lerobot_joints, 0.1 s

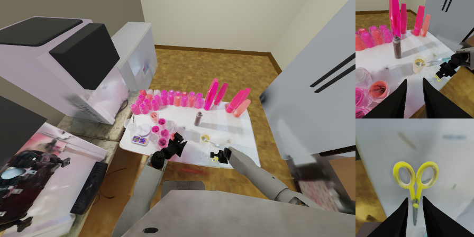R joints 0 -38 40 76 34 -27 51, 349 -311 12, -2 0 -100, 99 -15 -2, 25. L joints -27 14 -15 -122 1 30 26, 388 24 355, 62 -65 -45, -66 -73 15, 28. Torso joints -74. Base. Head 0 58. Camera 158 61 1002, 53 1 -85, 1 -100 0
{"right_j1.pos": 0.2, "right_j2.pos": -38.3, "right_j3.pos": 39.7, "right_j4.pos": 76.0, "right_j5.pos": 34.5, "right_j6.pos": -26.7, "right_j7.pos": 50.9, "right_grip.pos": 28, "left_j1.pos": -26.6, "left_j2.pos": 13.6, "left_j3.pos": -14.9, "left_j4.pos": -121.7, "left_j5.pos": 1.2, "left_j6.pos": 30.4, "left_j7.pos": 25.6, "left_grip.pos": 31, "t1.pos": -73.7, "forward.pos": 0.0, "left.pos": 0.0, "turn_left.pos": 0.0, "pan.pos": 0.0, "tilt.pos": 58.2}

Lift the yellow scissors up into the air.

{"right_j1.pos": 0.1, "right_j2.pos": -38.3, "right_j3.pos": 39.8, "right_j4.pos": 76.0, "right_j5.pos": 34.5, "right_j6.pos": -26.7, "right_j7.pos": 50.9, "right_grip.pos": 0, "left_j1.pos": -26.6, "left_j2.pos": 13.6, "left_j3.pos": -14.9, "left_j4.pos": -121.7, "left_j5.pos": 1.2, "left_j6.pos": 30.4, "left_j7.pos": 25.6, "left_grip.pos": 30, "t1.pos": -73.7, "forward.pos": 0.0, "left.pos": 0.0, "turn_left.pos": 0.0, "pan.pos": 0.0, "tilt.pos": 58.3}
